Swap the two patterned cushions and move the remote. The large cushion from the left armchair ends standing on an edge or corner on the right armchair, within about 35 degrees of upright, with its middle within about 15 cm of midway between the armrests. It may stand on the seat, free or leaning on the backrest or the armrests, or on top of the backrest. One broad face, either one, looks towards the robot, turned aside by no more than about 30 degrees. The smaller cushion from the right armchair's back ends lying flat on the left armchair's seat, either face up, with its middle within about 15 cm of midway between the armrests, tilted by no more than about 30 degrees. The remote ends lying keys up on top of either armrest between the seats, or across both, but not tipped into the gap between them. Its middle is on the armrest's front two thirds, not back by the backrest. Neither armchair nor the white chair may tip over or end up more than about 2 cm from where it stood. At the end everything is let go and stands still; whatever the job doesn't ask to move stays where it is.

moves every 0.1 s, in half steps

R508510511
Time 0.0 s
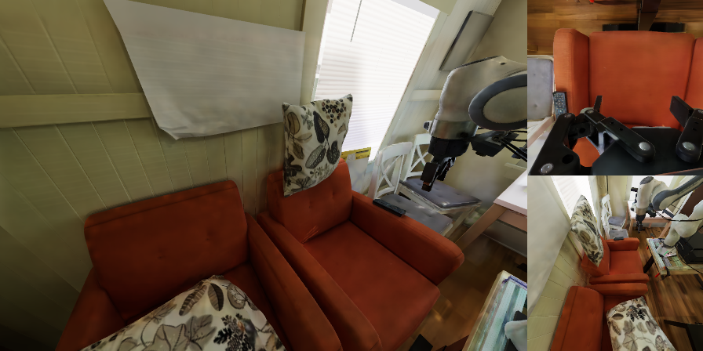C531 R642575365521597494414516451087e681474266

R517522524501500503500
R534542547
R548560568502500505500
R567580592502500505500
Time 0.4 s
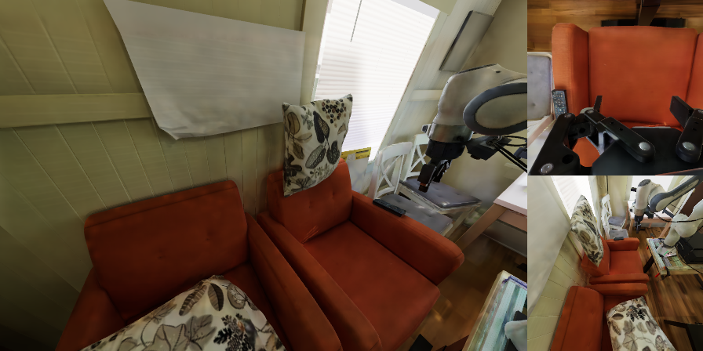C531 R645580370518598494413513452087e679473270

R578596609502502505500
R587604618502502505500
R587608622502500505500
R587606627502500505500
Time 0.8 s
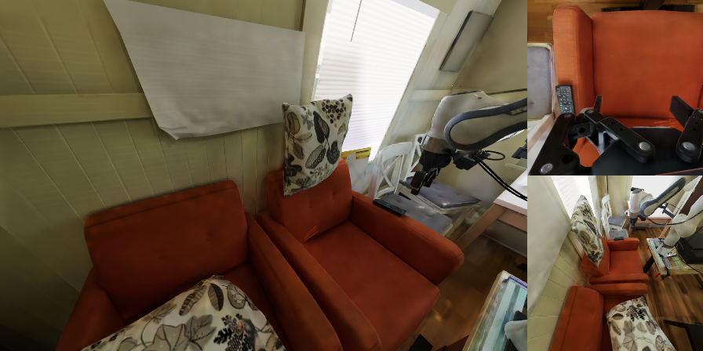C531 R657595385513599496412509453087e676473285

R583602630503500504500
R580602632502500505500
R575602632501502507500
R574604631500502509500
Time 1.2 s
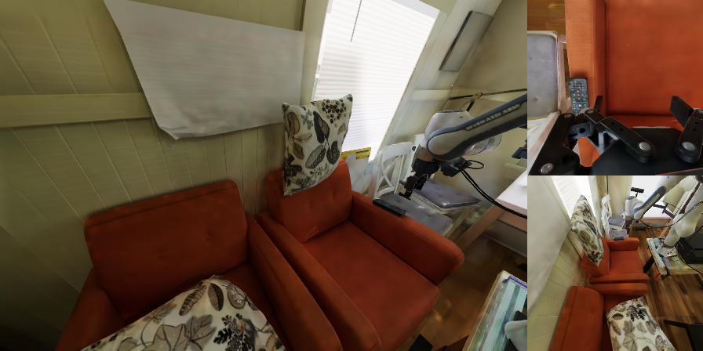C531 R670610402510599497412508453087e671477306

R574606634502502510500
R576606635502502510500
R576608635502502510500
R568598624502502510500
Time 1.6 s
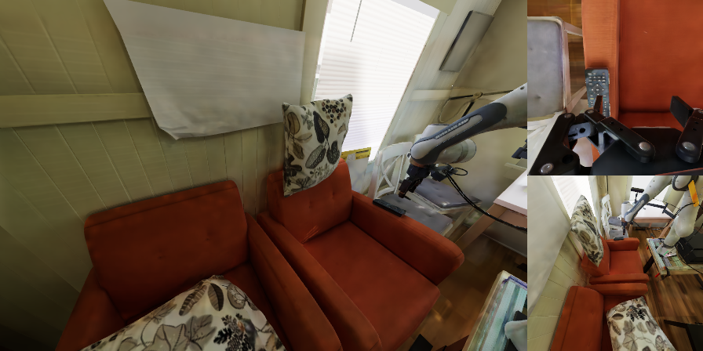C531 R683625419506600497411504454087e670487326

R557588616503502511500
R544572597504502509500
R532556585504502509500
R520538565503502508500
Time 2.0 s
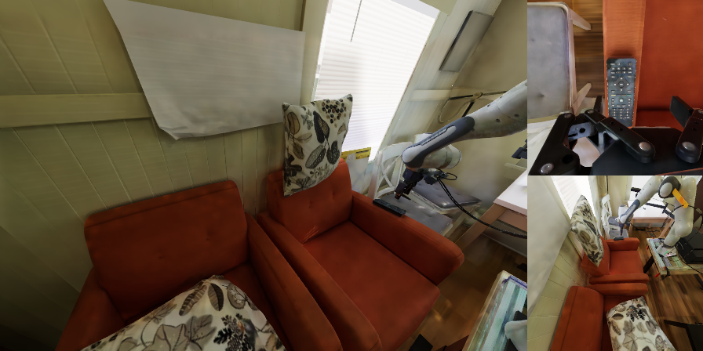C531 R691637430503600498411502455087e673498339

R512524554503502506500
R504512536503500506500
R497504523502500505500
R494498515502500505500
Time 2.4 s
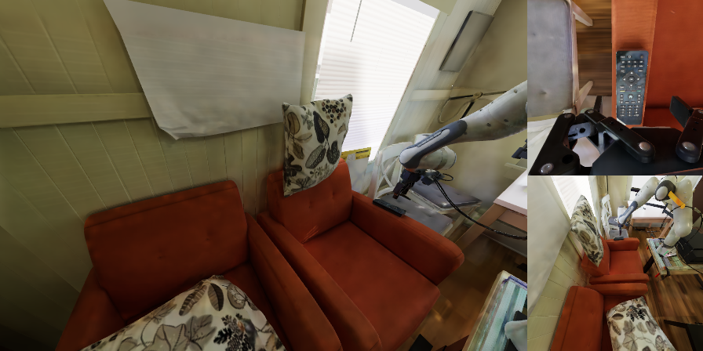C531 R693640434503600499411502455087e674502343

R493496512502502505500
R494496511502502505500
R494498511502502505500
R497498510
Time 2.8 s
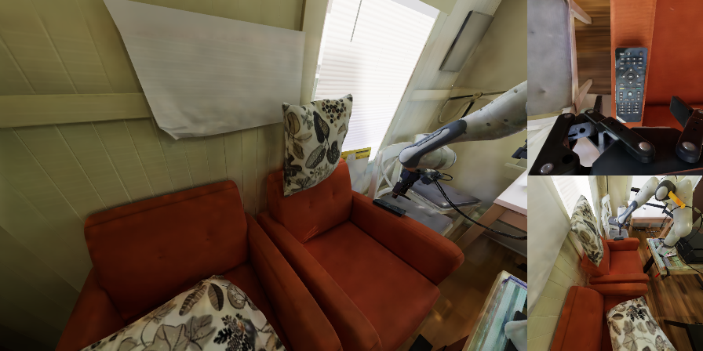C531 R692639435502600500410501455087e674502343

R499500506
hold
hold
hold
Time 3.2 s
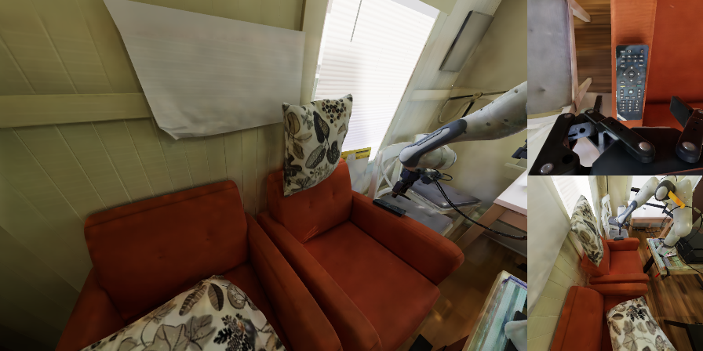C531 R692639436501600500410501456087e675502343

hold
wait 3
R497524501
R494550503500498500500
R490582506
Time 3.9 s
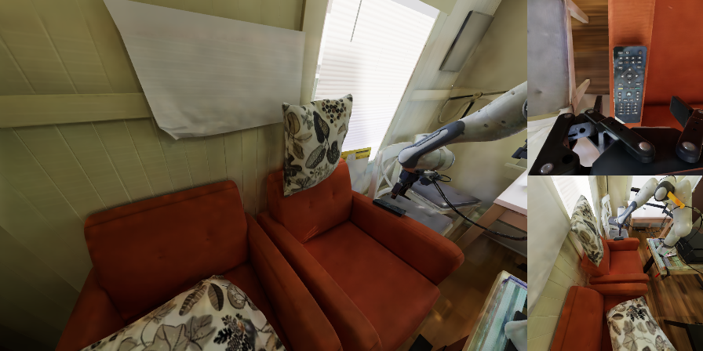C531 R691642435500600498411499455087e675504344

R491608513500496500500
R496610516
R501602516
R505578516
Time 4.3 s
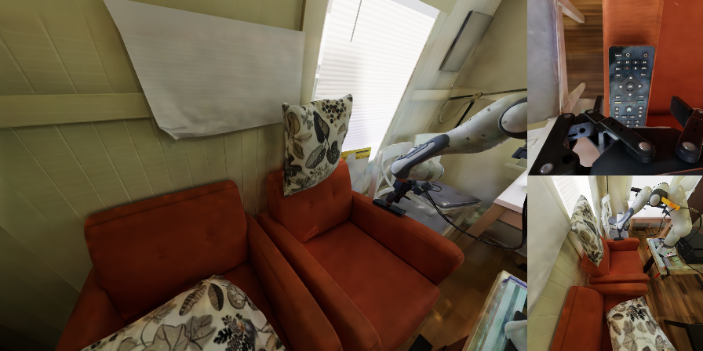C531 R690658435500600497411498454087e675513350

R505556516
R503534515505500498500
R502520513505500498500
R501510512505500498460
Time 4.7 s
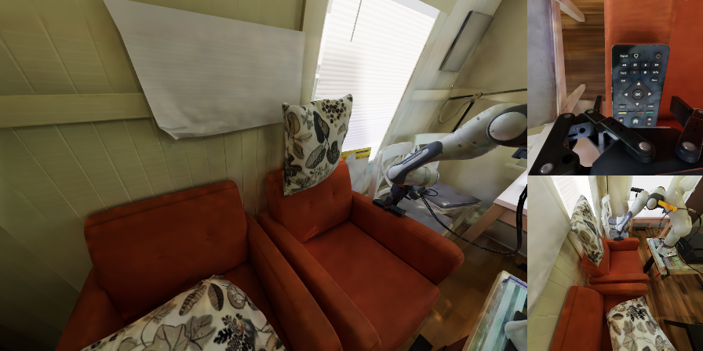C531 R690664436500600497411499454087e675518353

R500504509504500500460
R501500507504500500460
R501500507504500500460
R502500505504500500460
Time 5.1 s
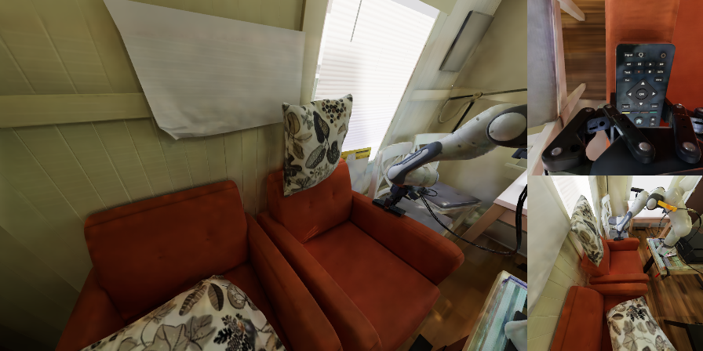C531 R690664437500600497411499454055e675519353

R501502503504500500460
R501500503504500500460
R502500501503500499460
R501502498
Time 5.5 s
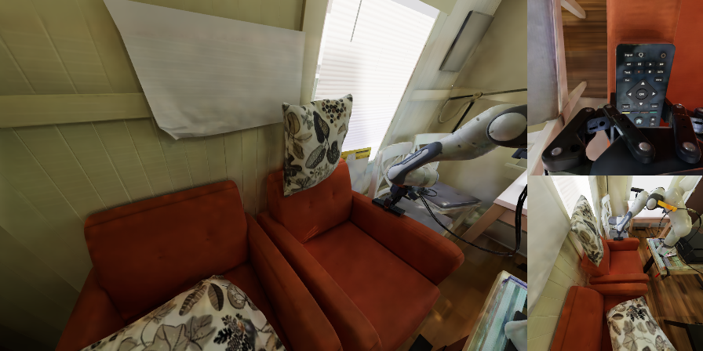C531 R690664438500600499411499454055e676519353

hold
R500500496
R500500496
R500500496
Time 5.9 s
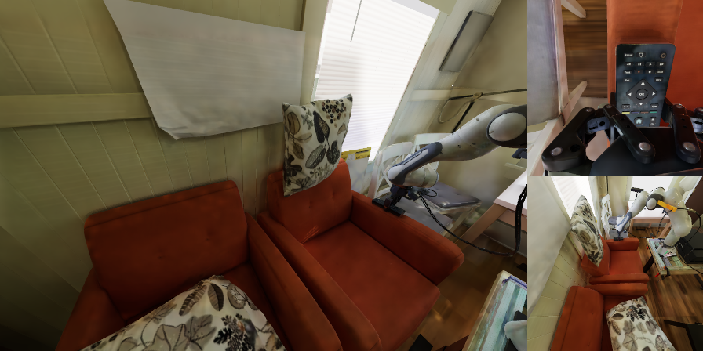C531 R690665438500600499411500454055e676519353

R500500496
R500500496
R500498496
R500498496
R500498496
R500498496
R500498496
R497480494
R494462490
R485426481
R475392474
R446366449
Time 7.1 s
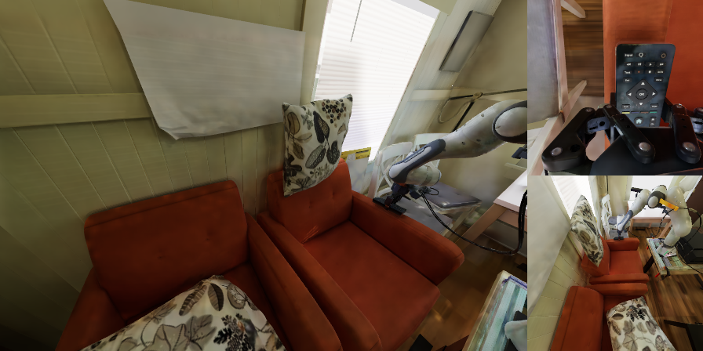C531 R688659436500600500411500454055e674514350

R422354421
R394380388
R379412364
R375444355
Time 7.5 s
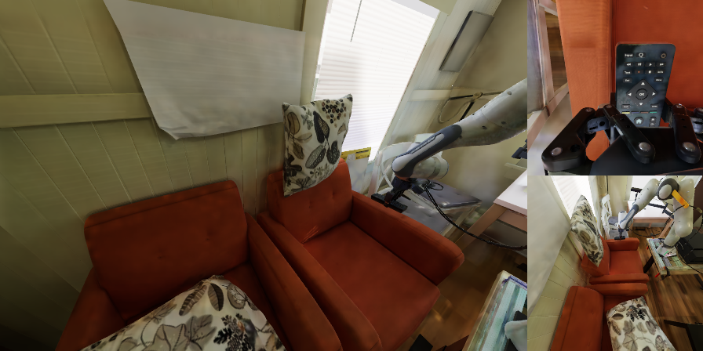C531 R672645422498600498412498453055e669499339

R378466357
R382474364503502495490
R383474371503500495490
R380470376
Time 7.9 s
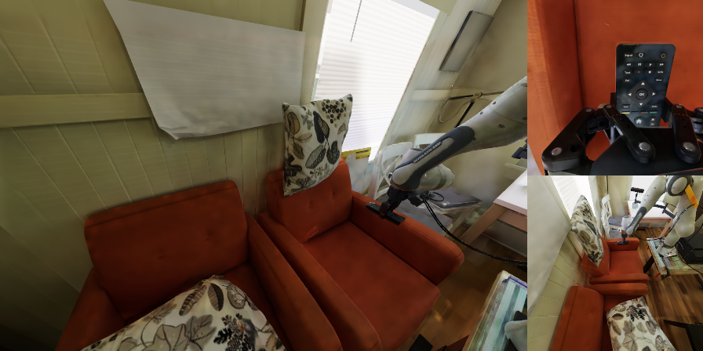C531 R653645401499600497412498453055e661491329

R376466379
R375466380
R374466382
R374466382505502498490
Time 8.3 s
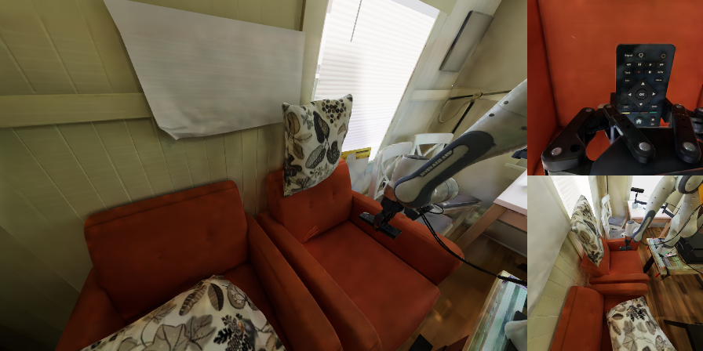C531 R634645381500600497412499453055e655486320

R373468384505502498490
R371468385506502501490
R368468386506502501490
R368470386
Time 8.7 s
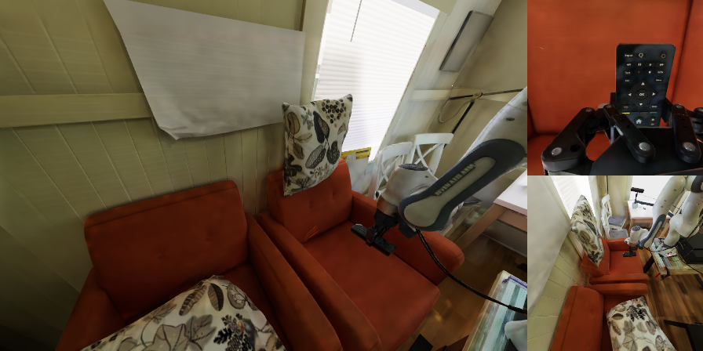C531 R614644361501600497412499453055e649483312

R368470386
R367472387
R366472389
R366474389
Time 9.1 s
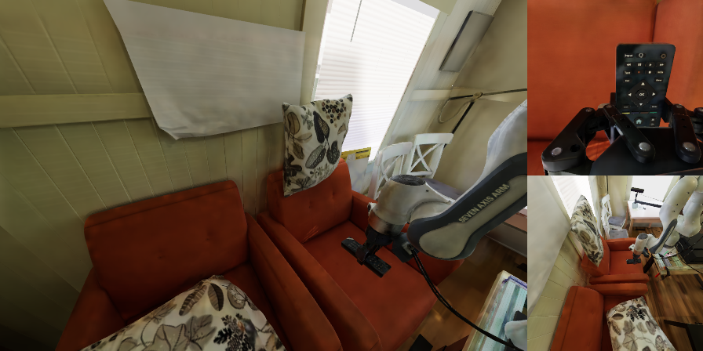C531 R596644342501600497412500453055e643483304

R363476390
R369494404
R380516419
R405550444
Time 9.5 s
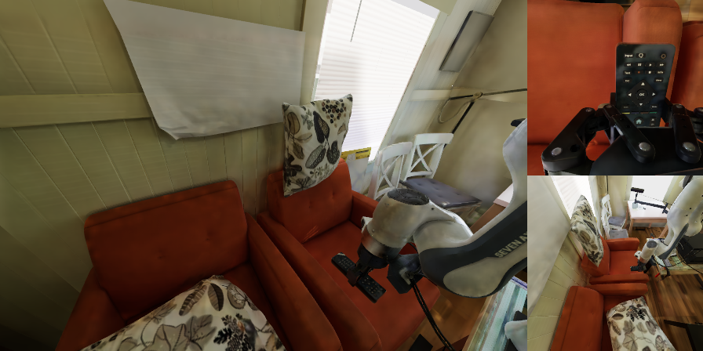C531 R579643324499600498412499453055e637484298

R424578465
R441592487
R452594502
R460578508
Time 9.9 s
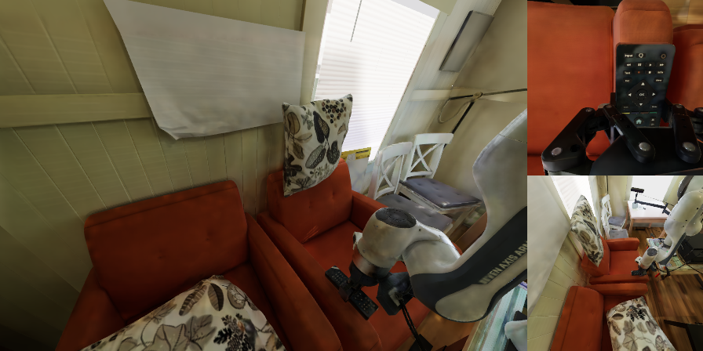C531 R575654319501600498412500453055e627491300

R460562511
R462540512
R463526510
R468512510
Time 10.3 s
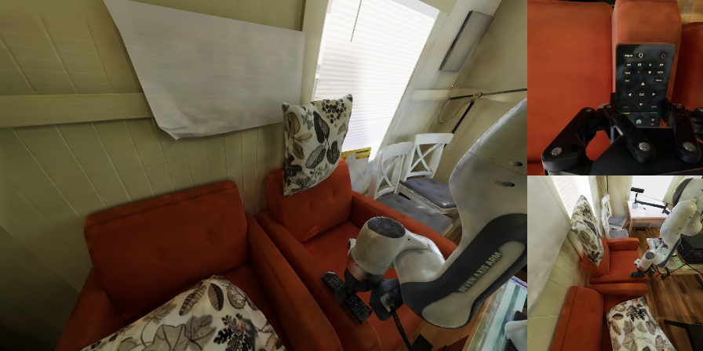C531 R574661319501600498411500454055e621496302

R470506509
R473506508
R473506508
R473506508
R473506508
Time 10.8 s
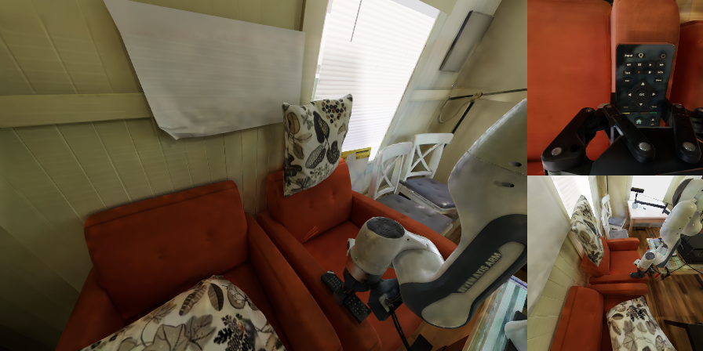C531 R572661319501600498412500453055e621496302

R477506509
R486506506
R494504503
hold
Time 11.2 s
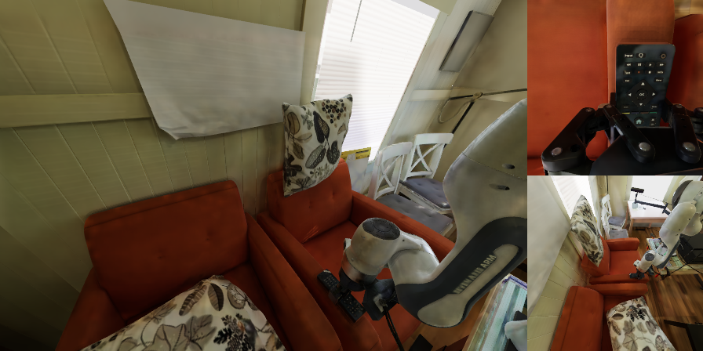C531 R569661320500600500411500454055e619497301

hold
R505500498
R505500498
R505498498
R504498500
R504498500
R504498500
R504498500
R504498500
R503498499
R503498499
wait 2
R503498499500498500532
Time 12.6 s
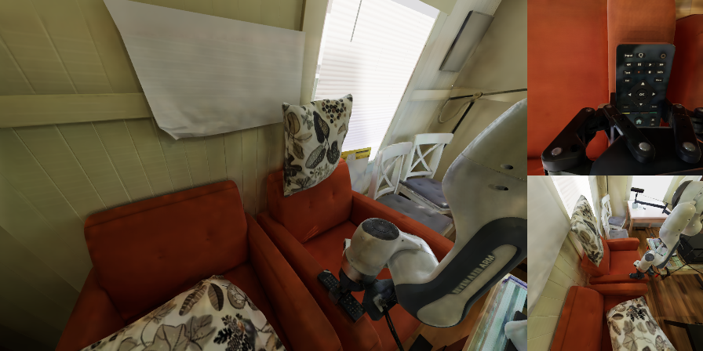C531 R570662320500600500411500454055e619498301

R503498499500498500532
R501498498500498500532
R500498500500500500526
R498498499499500502515
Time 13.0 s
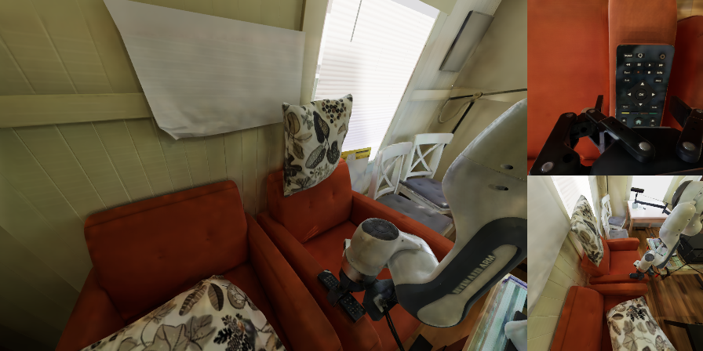C531 R570662320501600499411501454085e619498301

hold
hold
hold
hold
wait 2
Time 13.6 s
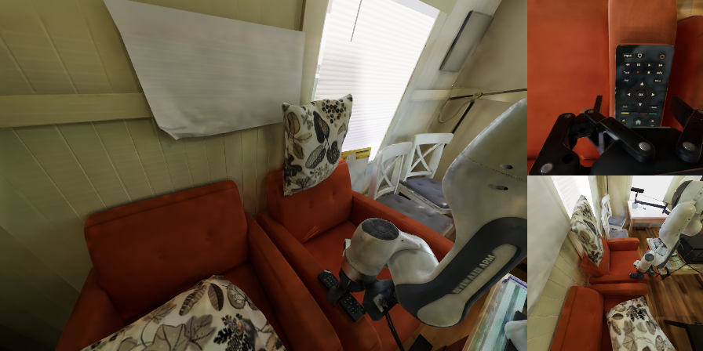C531 R570662320501600499411501454087e619498302

hold
hold
R499472502
R500450500
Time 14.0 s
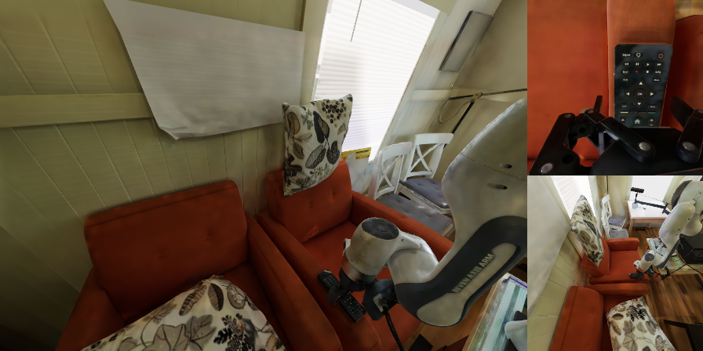C531 R570661320500600499411500454087e620497302

R498418495
R502392488
R505384478
R508388472
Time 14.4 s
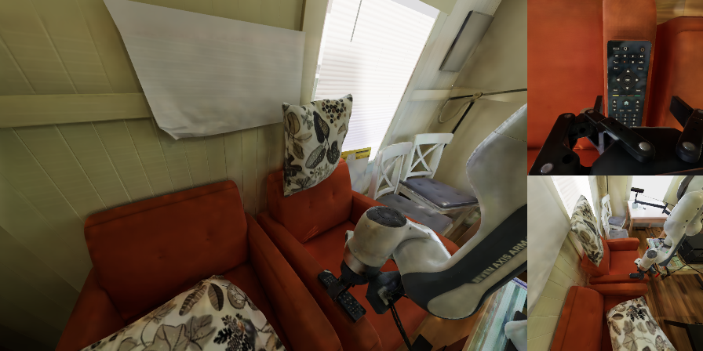C531 R567649319499600499412499453087e627490299

R510422476
R512454481
R511480488
R510496489
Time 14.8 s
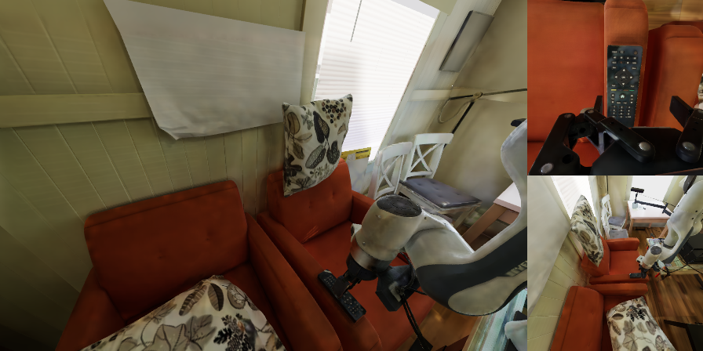C531 R568642318499600500412499452087e634485296

R506498492
R504498493
R501496494
R498496495
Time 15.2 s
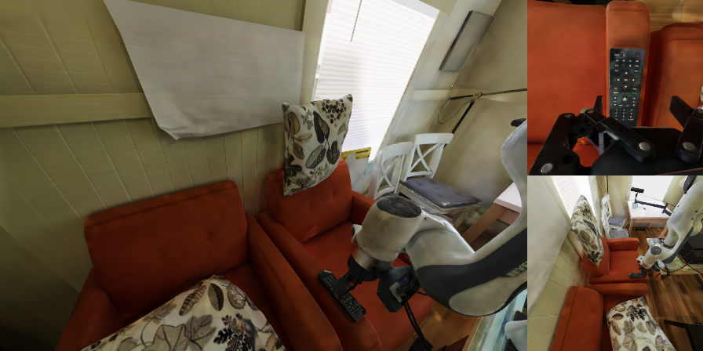C531 R569642317500600499412500453087e634485296

R497496494
R496494495
R496494498
R497496501
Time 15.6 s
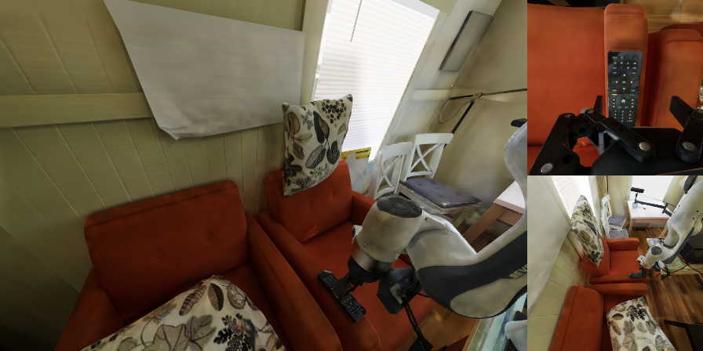C531 R569642316500600499411500454087e634484295

R498498504
R500500504
R500502504
hold
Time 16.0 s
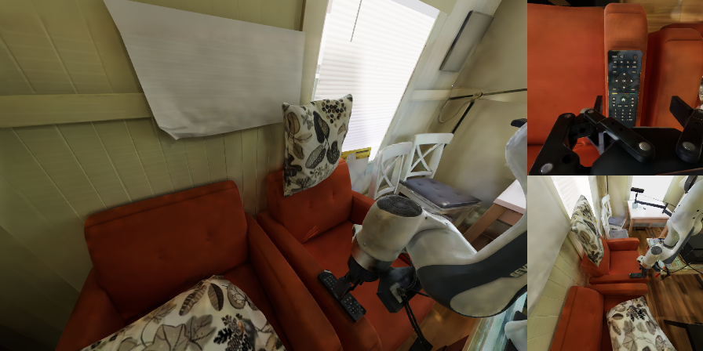C531 R569641317500600499411500454087e635484295

hold
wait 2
R489502487503492499500
R478502477505486498500
R458504455509474496500
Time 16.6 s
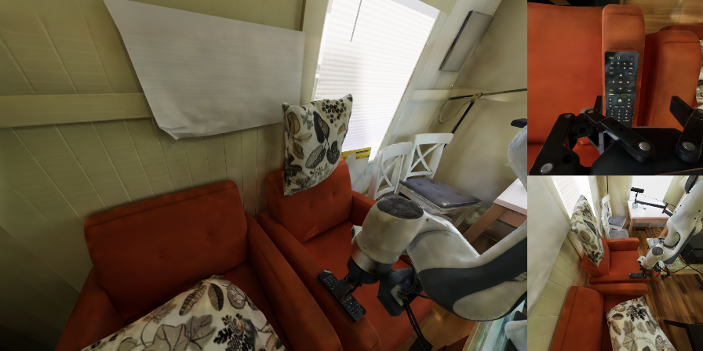C531 R567641314500600500413500451087e634484293

R443506441514464496500
R424510422518454496500
R411516408521446495500
R401524401522442493500
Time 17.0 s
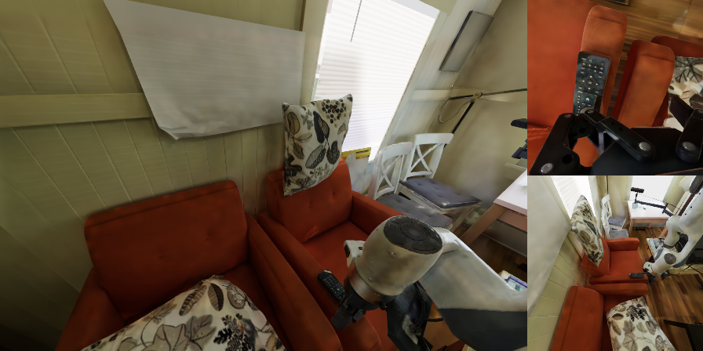C531 R557638301501600508427506432087e631485287

R395528400524440492500
R390532404524440492500
R388536407524438492500
R389542410528440494500
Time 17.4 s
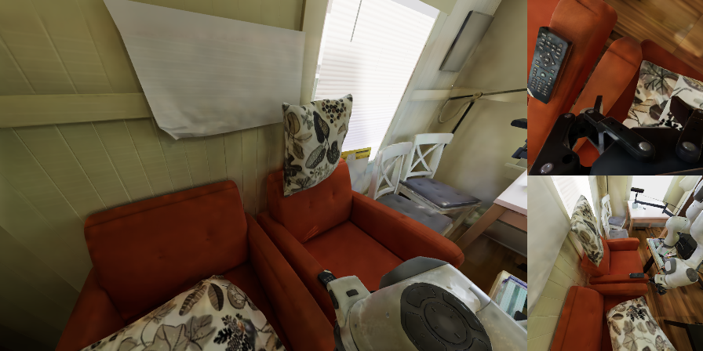C531 R543638283500598519450516415087e624489278

R391546411530440498500
R399556413535442502500
R404562416537444506500
R415572426544450512500
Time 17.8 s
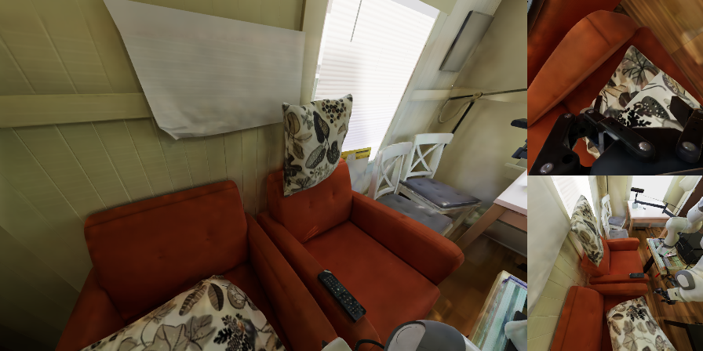C531 R530641268491594534476531408087e617497268

R423578432545452517500
R431584439547456522500
R436588442548458525500
R439590443548460525500
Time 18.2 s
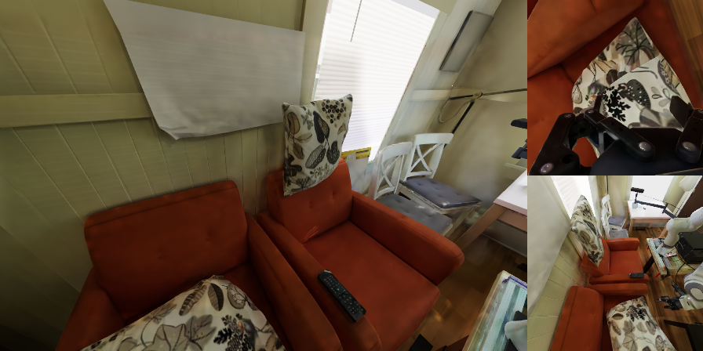C531 R521648257472582550490550414087e613507252

R441590444547458527500
R439590443547458527500
R440592442549458528500
R443596445549458528500
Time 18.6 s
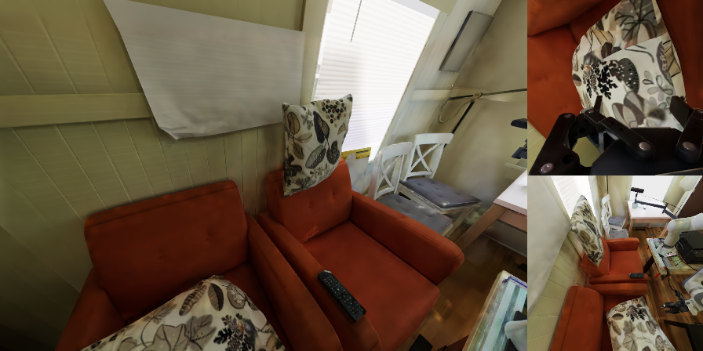C531 R514656247452563561497568427087e613522237

R445600446549458528500
R453612457549456528500
R460622468548456525500
R470626484544458523500
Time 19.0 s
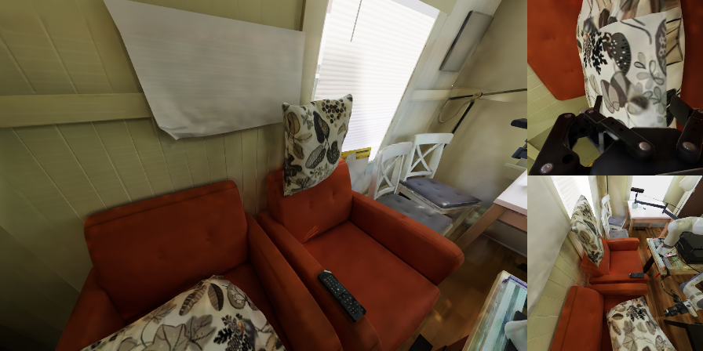C531 R509665239433540563498583445087e616541225

R479628498539462520500
R484616505532468517500
R487604507527472512500
R490584506520476508500
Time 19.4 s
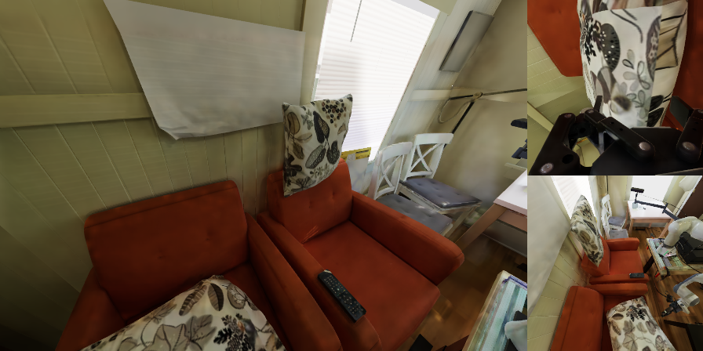C531 R507676238422522559495591458087e618560220

R494572508516480504500
R497556510511486501500
R500548513507488499500e492538516
R503544515505490496500e490528515
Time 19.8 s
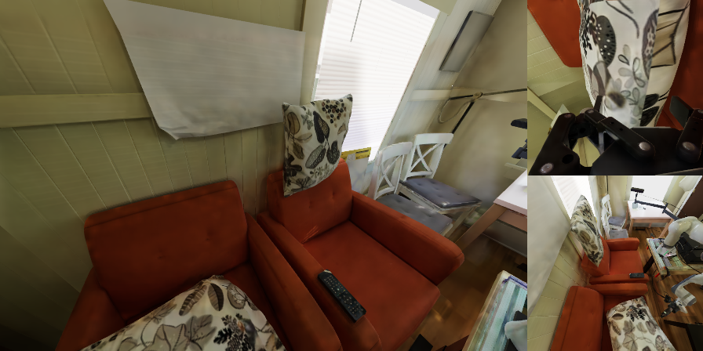C531 R506679237419516556493593463087e619566220

R507544517503492495500
R509548521501494494500
R511548522501496494500
R511546522501496494500
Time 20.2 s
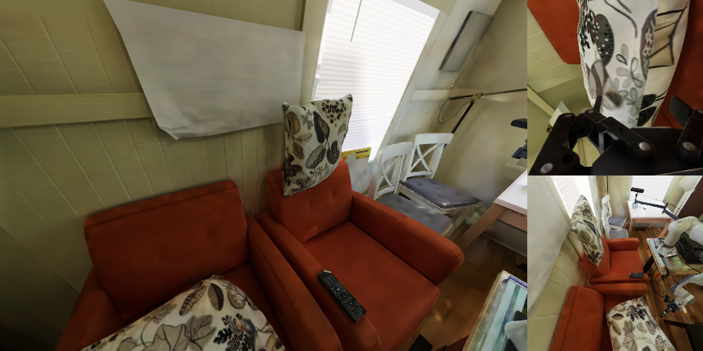C531 R506681238418516554495593464087e619567221

R507536517
R501520507
R496506498
R497500494
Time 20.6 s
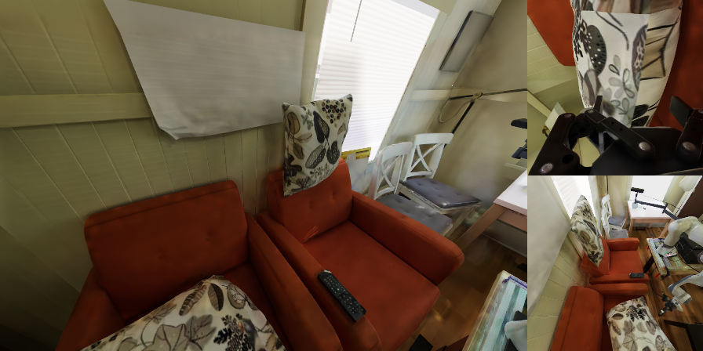C531 R507685240417517554496593464087e618570222

R497496492
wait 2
R503498504
R503496504
R503496504
R503496504
R503496504
R503496504
R503496504
R503496504
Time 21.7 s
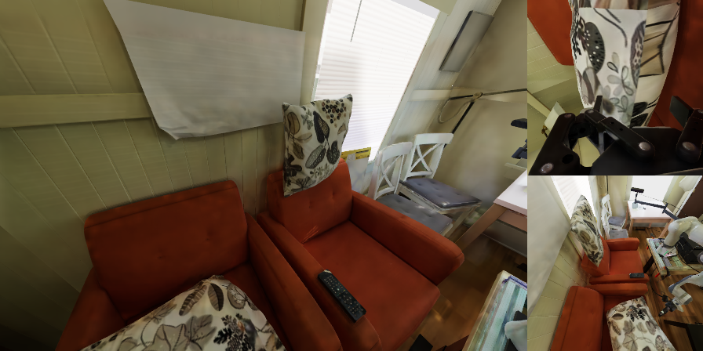C531 R506685239417518553496593463087e618570222

R502496501
R502496501
R503496499
R501496498
hold
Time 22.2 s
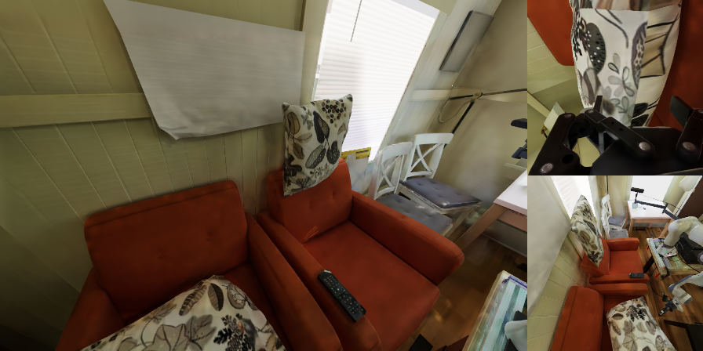C531 R506685240417518553497593463087e618569222

hold
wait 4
R487506511500502500500
R472510524499502502500
R449516541499504502500
